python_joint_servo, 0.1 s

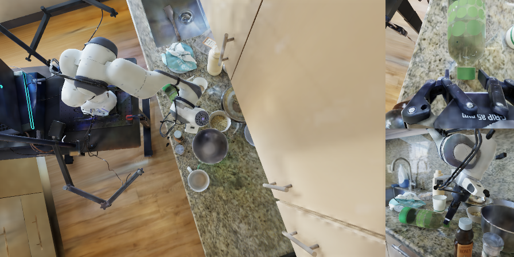R joints -19 24 -4 -115 17 120 28, 495 -158 68, -20 32 -93, 88 47 -3, 60. Camera 505 -485 1372, 1 18 -98, 99 -12 -1
arm.servo_j([-0.333, 0.421, -0.073, -2.013, 0.288, 2.098, 0.492])
arm.gripper.move(0.060)

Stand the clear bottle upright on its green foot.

arm.servo_j([-0.337, 0.461, -0.058, -2.029, 0.325, 2.174, 0.472])
